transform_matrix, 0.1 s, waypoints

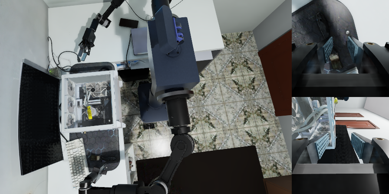R 533 -223 279, 36 93 6, -2 -5 100, 48. L 488 540 55, -1 -2 -100, 40 91 -2, 32. Camera 152 318 1271, -2 -21 -98, -99 12 0
right matrix: -0.934 -0.025 0.356 0.533 0.356 -0.055 0.933 -0.223 -0.004 0.998 0.060 0.279; gripper: 0.048
left matrix: -0.914 0.405 -0.006 0.488 0.405 0.914 -0.023 0.540 -0.003 -0.023 -1.000 0.055; gripper: 0.032

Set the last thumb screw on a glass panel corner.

right matrix: -0.934 -0.031 0.357 0.533 0.358 -0.052 0.932 -0.224 -0.010 0.998 0.060 0.280; gripper: 0.050
left matrix: -0.928 0.371 -0.007 0.483 0.371 0.928 -0.005 0.567 0.004 -0.007 -1.000 0.039; gripper: 0.034
